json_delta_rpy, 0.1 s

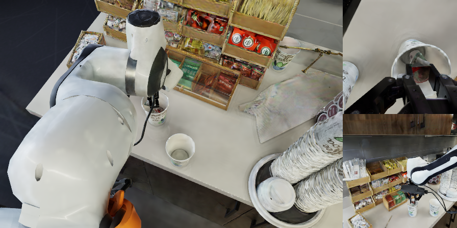R 547 168 123, 0 1 -100, 81 59 0, 28. Camera 196 -82 848, 41 22 -88, 46 -89 0

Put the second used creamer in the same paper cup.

{"arm": {"position": {"x": 0.1, "y": -0.1, "z": -4.1}, "grip": 0.00}}
